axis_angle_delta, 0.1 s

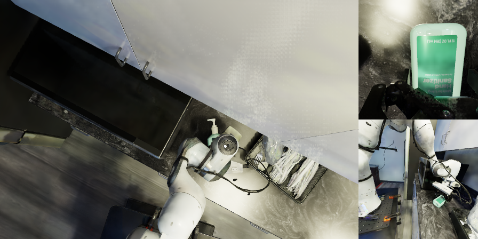R 566 -85 24, -3 0 -100, -35 94 1, 87. Camera 490 60 1551, 10 3 -99, 29 -96 0

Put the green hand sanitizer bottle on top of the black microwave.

position: 0.6 -0.2 -0.5; rotation: -0.03 -0.74 0.67 2.2; gripper: 8.8
